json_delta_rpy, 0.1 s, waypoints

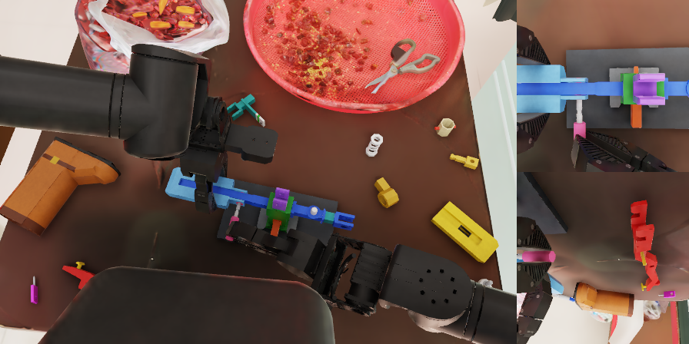R 319 15 85, 37 79 -48, 7 49 87, 14. L 397 66 82, 0 -1 -100, -99 16 0, 56. Camera 73 -45 819, 45 4 -89, 9 -100 0

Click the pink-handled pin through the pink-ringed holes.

{"right": {"position": {"x": 6.2, "y": -1.5, "z": 0.0}, "rotation": {"roll": -0.3, "pitch": 0.1, "yaw": 0.1}, "grip": 0.01}, "left": {"rotation": {"roll": 0.0, "pitch": 0.1, "yaw": -0.1}, "grip": 0.41}}
